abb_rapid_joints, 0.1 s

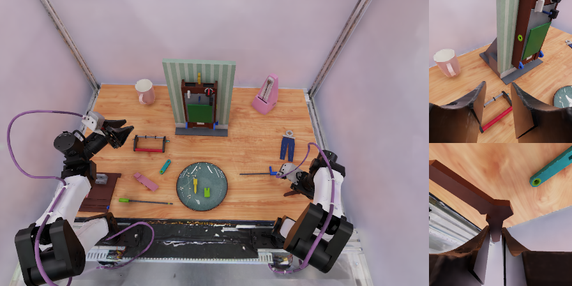R joints -29 69 42 -57 -1 -91, 152 -433 75, 9 -4 -100, 87 -47 10, 15. L joints 15 60 28 36 52 -2, 333 253 254, 80 -60 3, -60 -80 0, 36. Camera -120 -49 917, 50 -1 -86, 1 -100 2
T_ROB_R: MoveAbsJ [-29.2,68.8,41.9,-56.9,-1.0,-90.8], vmax, fine, tool0;
T_ROB_R: g_MoveTo 15.3;
T_ROB_L: MoveAbsJ [14.7,60.1,28.4,35.8,51.8,-2.5], vmax, fine, tool0;
T_ROB_L: g_MoveTo 36.4;

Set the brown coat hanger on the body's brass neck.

T_ROB_R: MoveAbsJ [-14.9,62.4,49.5,-64.2,-0.7,-70.9], vmax, fine, tool0;
T_ROB_R: g_MoveTo 0.0;
T_ROB_L: g_MoveTo 36.0;
